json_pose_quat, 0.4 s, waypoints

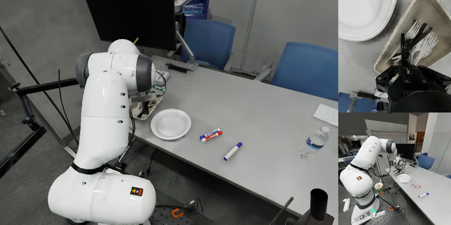R 616 369 38, 19 14 -97, -60 80 0, 20. Camera -69 -267 866, 58 40 -71, 50 -86 -8
{"arm": {"position": [0.616, 0.369, 0.038], "rotation": [0.115, -0.311, 0.943, 0.039], "gripper": 0.020}}

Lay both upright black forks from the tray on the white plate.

{"arm": {"position": [0.610, 0.353, 0.118], "rotation": [0.113, -0.311, 0.943, 0.039], "gripper": 0.000}}
